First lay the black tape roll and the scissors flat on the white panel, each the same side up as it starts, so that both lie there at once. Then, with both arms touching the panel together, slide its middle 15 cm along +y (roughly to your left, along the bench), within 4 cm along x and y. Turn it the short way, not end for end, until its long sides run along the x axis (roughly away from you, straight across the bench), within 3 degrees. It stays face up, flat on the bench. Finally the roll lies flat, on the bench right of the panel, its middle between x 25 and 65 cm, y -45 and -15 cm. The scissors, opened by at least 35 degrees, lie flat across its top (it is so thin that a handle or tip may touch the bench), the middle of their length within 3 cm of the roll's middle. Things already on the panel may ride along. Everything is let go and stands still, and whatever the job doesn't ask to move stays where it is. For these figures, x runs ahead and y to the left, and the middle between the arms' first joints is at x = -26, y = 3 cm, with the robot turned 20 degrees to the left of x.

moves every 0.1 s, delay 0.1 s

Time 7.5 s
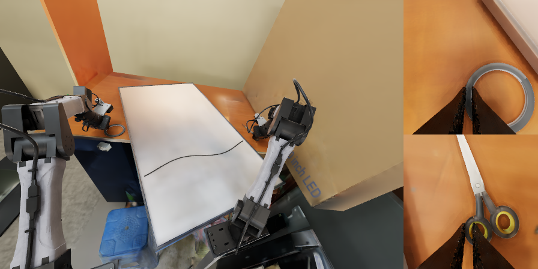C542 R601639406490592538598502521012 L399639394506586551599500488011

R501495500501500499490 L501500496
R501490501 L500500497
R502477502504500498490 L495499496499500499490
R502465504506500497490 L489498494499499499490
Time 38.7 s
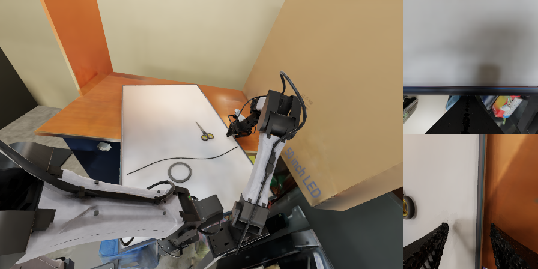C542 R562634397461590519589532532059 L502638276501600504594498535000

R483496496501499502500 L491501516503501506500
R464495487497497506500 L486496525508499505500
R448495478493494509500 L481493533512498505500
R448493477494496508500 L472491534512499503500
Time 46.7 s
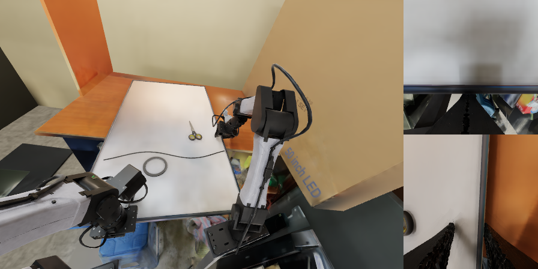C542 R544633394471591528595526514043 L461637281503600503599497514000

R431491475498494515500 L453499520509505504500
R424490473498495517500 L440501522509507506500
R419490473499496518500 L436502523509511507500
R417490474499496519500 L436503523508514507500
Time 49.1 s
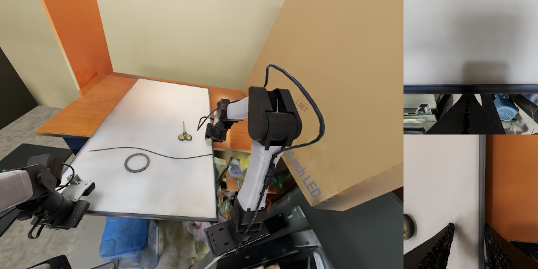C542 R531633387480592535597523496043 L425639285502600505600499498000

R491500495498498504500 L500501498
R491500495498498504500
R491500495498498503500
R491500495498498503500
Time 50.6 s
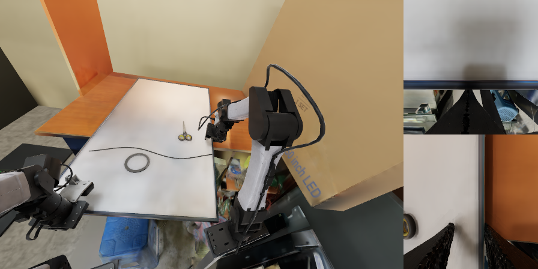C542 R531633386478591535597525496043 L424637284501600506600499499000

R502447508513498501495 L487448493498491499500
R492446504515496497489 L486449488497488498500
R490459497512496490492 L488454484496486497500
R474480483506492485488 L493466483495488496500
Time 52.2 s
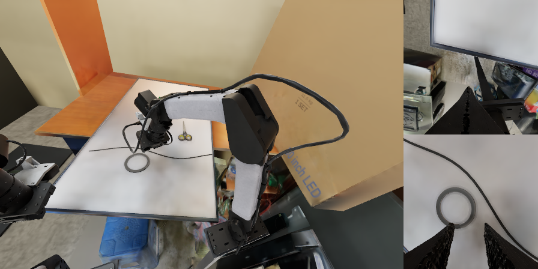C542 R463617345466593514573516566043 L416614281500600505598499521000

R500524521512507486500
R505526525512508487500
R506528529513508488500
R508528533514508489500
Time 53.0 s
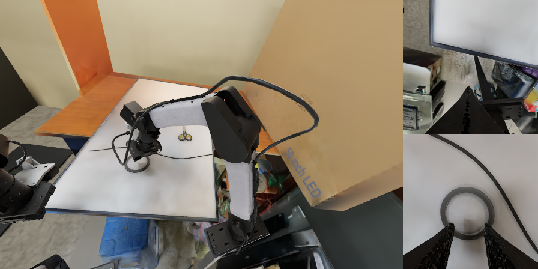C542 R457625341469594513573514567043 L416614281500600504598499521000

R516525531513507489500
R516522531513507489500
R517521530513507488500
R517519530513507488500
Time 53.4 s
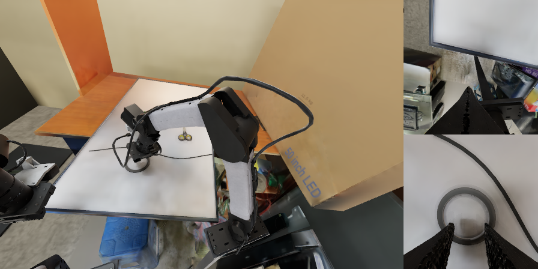C542 R456627341469594513573514567043 L416614281500600504598499521000

R517519530512506488500
R517519530512506488500
R517519530512506488500
R517516529512506489500
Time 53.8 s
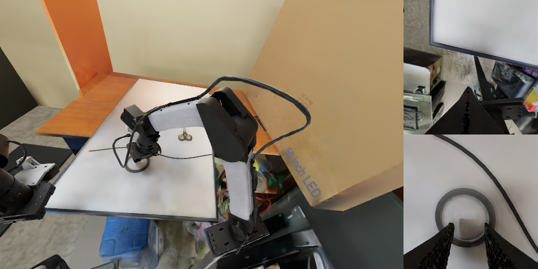C542 R457629342471595514574513566043 L416614281500600504598499521000

R515507526512505491500
R514507523511505491500
R514507520510504491500
R514506517508504492500
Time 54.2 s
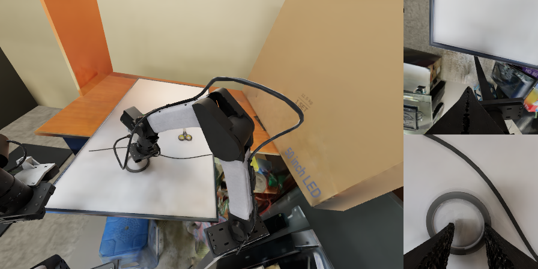C542 R457631344472594518575509566043 L416614281500600504598499521000

R514506515507503492500
R513506512506503493500
R513506511505503493500
R513506510505502493500
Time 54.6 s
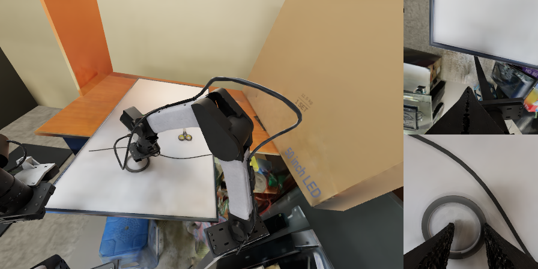C542 R457631346474594521575507565043 L416614281500600504598499521000

R513505509504502493500
R513505508504502493500
R513505508504502493500
R512505506503502494500
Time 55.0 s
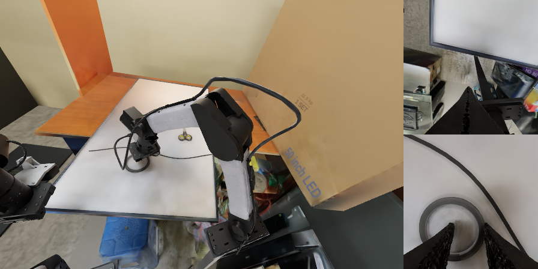C542 R457631347474594523576505565043 L416614281500600504598499521000

R512505505502502494500
R509501502501501496500
R507500501
R505500500
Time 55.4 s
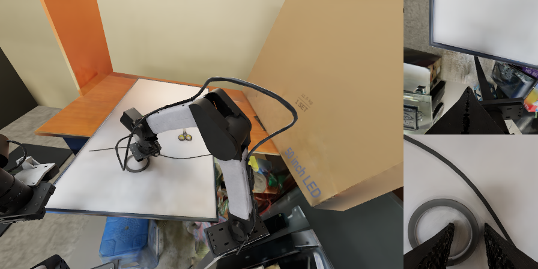C542 R459632348478594526577501564043 L416614281500600504598499521000

R505500500
R505500500
R505500499
R504500499
R504500499
R504500499
R504500499
R504500499
R503500498
R502500498
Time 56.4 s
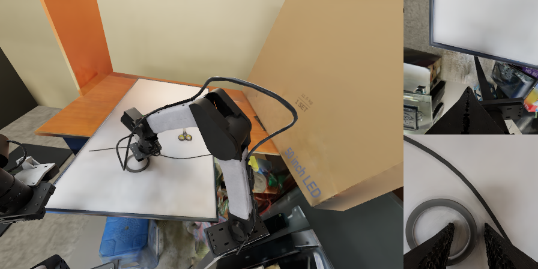C542 R459632349479594526577500564043 L416614281500600504598499521000

R502500498
R502500498
R502500498
R502500498
R501500498
R501500498
R501500498
R501500498
R501500498
R501500498500500500494
R500499499500500500494
R500499499500500500464
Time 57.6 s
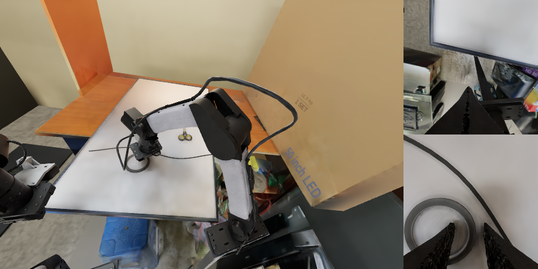C542 R460632349479594526577500564040 L416614281500600504598499521000

R500499499500500500467
R499499500500500501485
R498499501
R498499501
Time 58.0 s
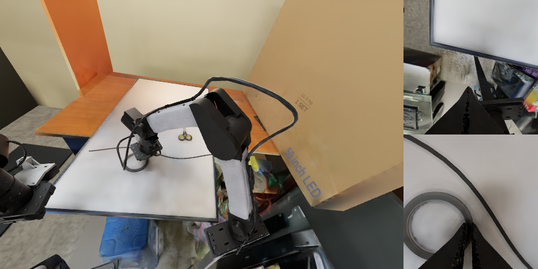C542 R460632348480595525577499564010 L416614281500600504598499521000

R498499501
R497492502502500503491
R496485502502500504491
R494471503505500507491
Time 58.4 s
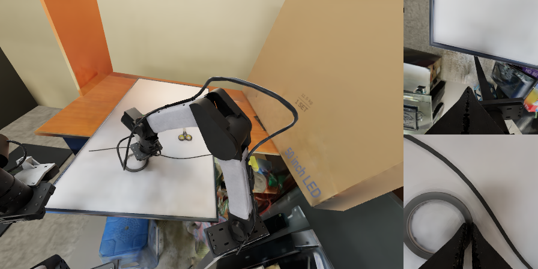C542 R460632348480595525577499564009 L416614281500600504598499521000

R492456505507500510491
R489450506508500512491
R483446508509499515491
R480455508508499515491
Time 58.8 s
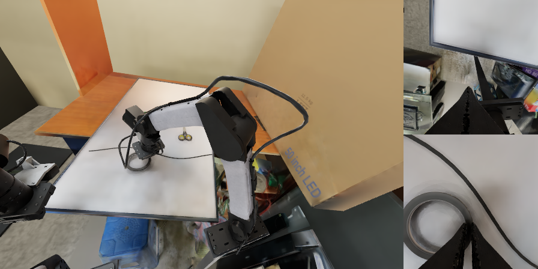C542 R463628348482595526578498563009 L416614281500600504598499521000

R481465507507499513491
R482471507506499512491
R482472506506499511491
R481472506506499511491
R481472506506499511491
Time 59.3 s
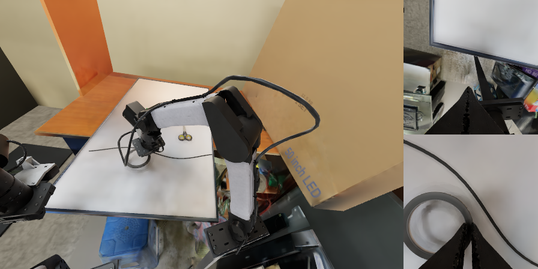C542 R463625348480594527578499563009 L416614281500600504598499521000

R482474506505499511491
R483479507505499510491
R485486506503499508491
R488493504502499506491
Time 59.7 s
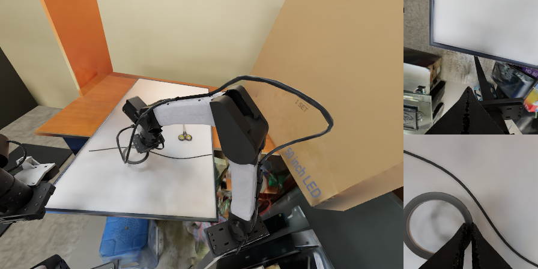C542 R461620349474592531578500563009 L416614281500600504598499521000

R491496502501499504491
R493497500
R496498499
R498499499
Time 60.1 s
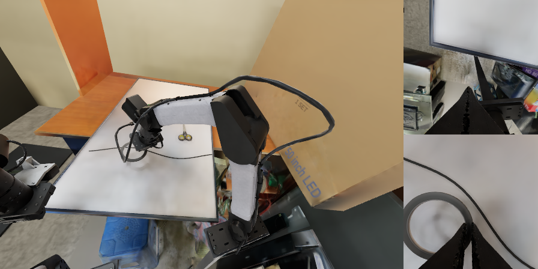C542 R459618351471590533578502563009 L416614281500600504598499521000

hold
hold
hold
hold
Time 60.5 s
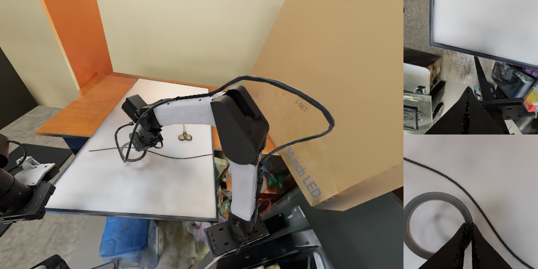C542 R459618351471590532577502563009 L416614281500600504598499521000

R507499505499501499491
R514499509499503499491
R531498518498505498491
R547497526498507497491
R566497534497510495491
R578503533494511493491
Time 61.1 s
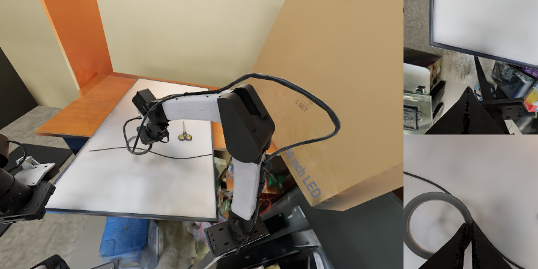C542 R466615359470589535582504558009 L416614281500600504598499521000

R585510531491511491491
R585514527490510490491
R584514524489509490491
R581511524489508491491
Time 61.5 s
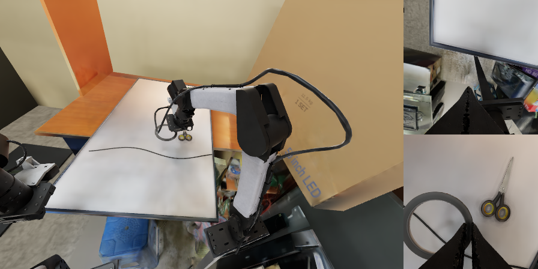C542 R491613376480590538591503542009 L416614281500600504598499521000

R578509526490509493491
R576510528491509494491
R577522524490510495491
R578533520488511496491
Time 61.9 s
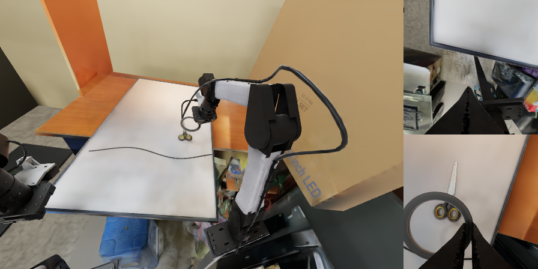C542 R517608389489591541596500527009 L416614281500600504598499521000

R578537518488512497491
R577535520489512498491
R572533521491511499491
R568534520491510500491
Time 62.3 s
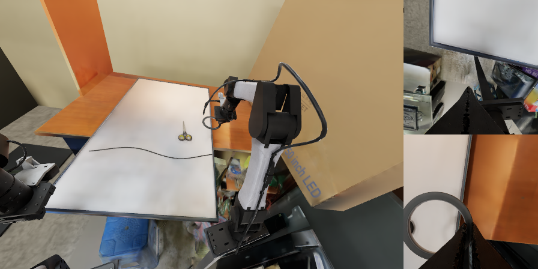C542 R545613400497592539600499509009 L416614281500600504598499521000

R559538516491507501491
R551542513490505501491
R538545508490501501491
R529545506490499501491
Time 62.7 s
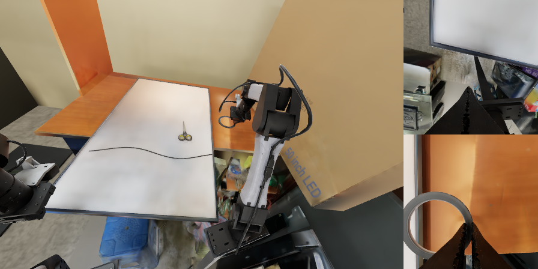C542 R566617409503592540600498497009 L416614281500600504598499521000

R520545501490497502491
R515543500491497502491
R509543496492497502491
R506543495492498502491
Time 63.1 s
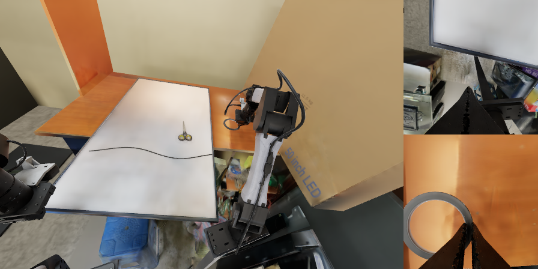C542 R574624413503593538600498497009 L416614281500600504598499521000

R502544496493498502491
R500546496494498502491
R499544495494498502491
R499543492494499502491
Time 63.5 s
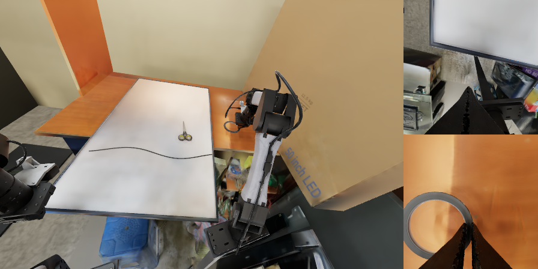C542 R576628414503593537600498498009 L416614281500600504598499521000

R498543489493499502491
R498544486492499502491
R498541486491499502491
R498539486491499502491
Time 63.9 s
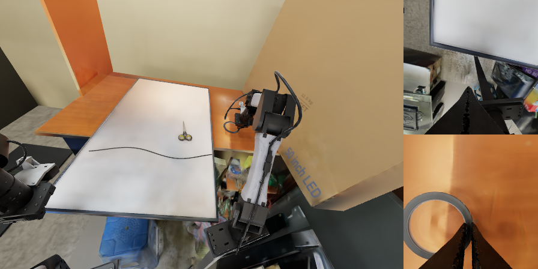C542 R576630415503592539600498498009 L416614281500600504598499521000

R498538486491499502523
R498536486491499502523
R498536486491499502518
R498533486491499502500
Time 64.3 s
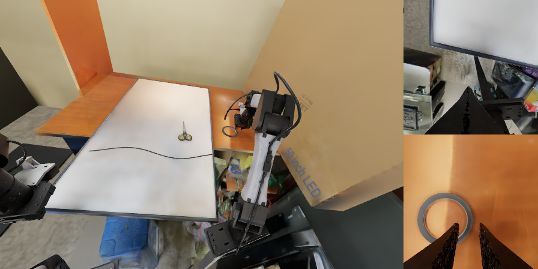C542 R576632415503592538600498498031 L416614281500600504598499521000

R498523489494500502500
R499508494497500501500
R499503496
R499503496
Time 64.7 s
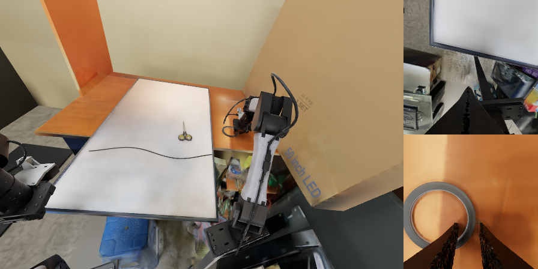C542 R575638413501594533600500499031 L416614281500600504598499521000

R499503496
R499503496
R499503496
R499503496
R499503496
R499502496
R499502496
R499502496
R499502496
R499503496
R500502496
R500496498500500500500
R500490499
R500476501504500499500
R501462504507500498500
R493446504510499498500
R486431505512499497500
R470424500513498497500
R455424496513497497500
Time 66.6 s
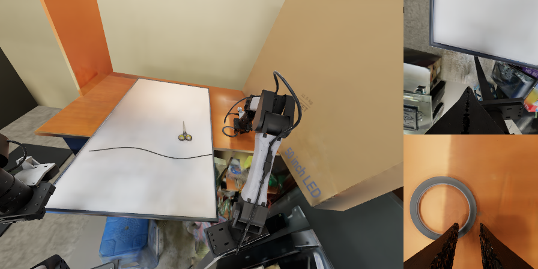C542 R574634410501594534600499499031 L416614281500600504598499521000

R435437486510496499500
R427448480507497499500
R426457474505499499500
R428459473505500499500
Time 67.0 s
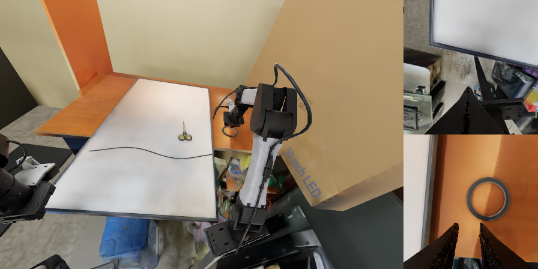C542 R553622404497593538600500510031 L416614281500600504598499521000

R429461473505501499500
R429463473505501500500
R429467472505502500500
R428471470505502500500
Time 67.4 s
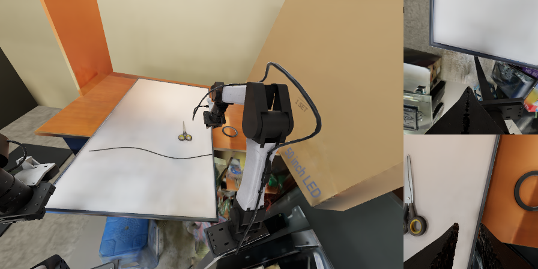C542 R526619394494593535598500518031 L416614281500600504598499521000

R436476473505503500500
R443478477505504501500
R461485486506506501500
R474493494506506501500
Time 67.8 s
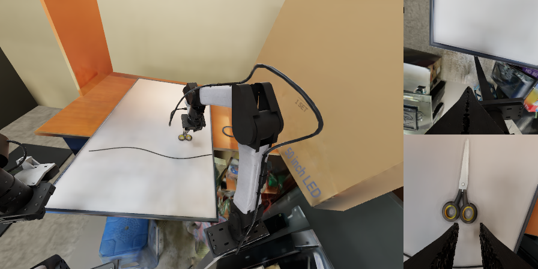C542 R503619383492594532597500524031 L416614281500600504598499521000

R488500502506507501500
R494504509507507501500
R496502514508506501500
R495500515508505501500
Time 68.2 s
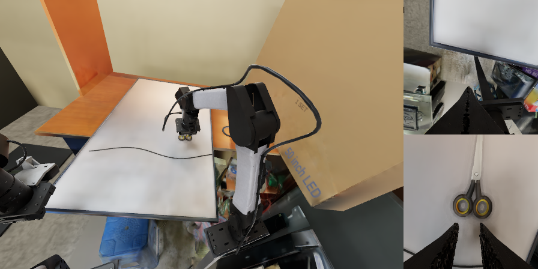C542 R499623379493595531598500522031 L416614281500600504598499521000

R494494515509504501500
R494489515509503501500
R494487514508503501500
R494487513508503501500
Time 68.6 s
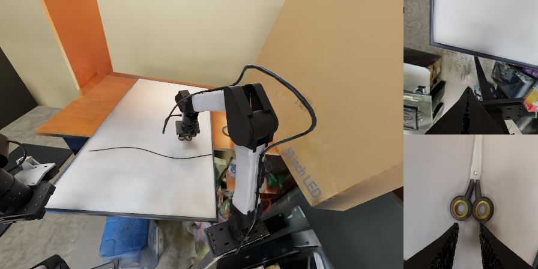C542 R500626379494595532598500521031 L416614281500600504598499521000

R495487513507503501500
R495487513507503501500
R495488511506503501500
R496489510505502501500
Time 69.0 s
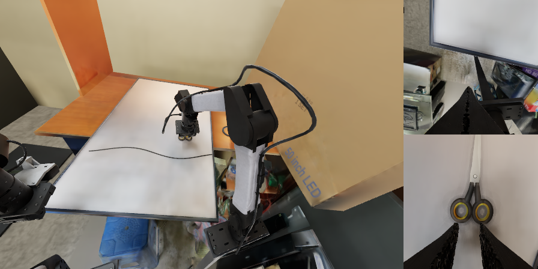C542 R499626380494594534598499520031 L416614281500600504598499521000

R496489508504501501500
R497490507503501502500
R497492505503500502500
R498495502
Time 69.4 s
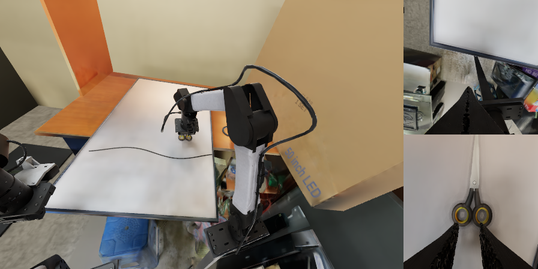C542 R498624382494593537598499518031 L416614281500600504598499521000

R500497501
R500497500
R500498499
R500498499
R500498499
R500498499
R500498499
R500498499
R500498499
hold
R500498499
R501500501
R502503502500501500500
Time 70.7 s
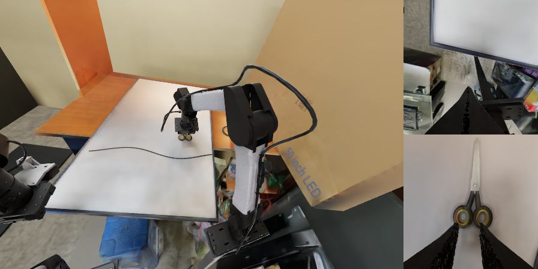C542 R498623383494592538598499518031 L416614281500600504598499521000

R503508505
R504513507
R505518507499502500500
R504524505
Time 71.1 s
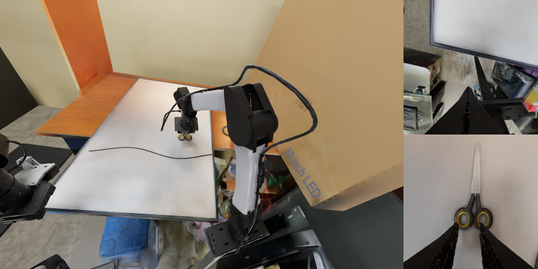C542 R497623384493591540598500518031 L416614281500600504598499521000

R505529502497501499500
R506535499495501498500
R507536497494501498500
R506535497494501498500
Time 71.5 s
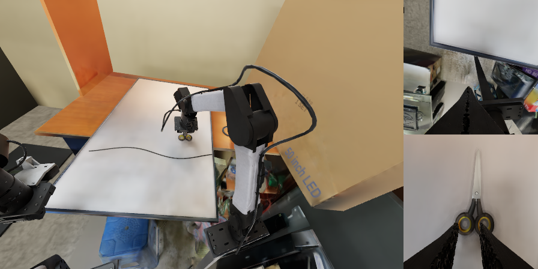C542 R497624385491590543598501518031 L416614281500600504598499521000

R506531497494501498500
R506528497494501498500
R506527496494501498500
R506527496494501498500
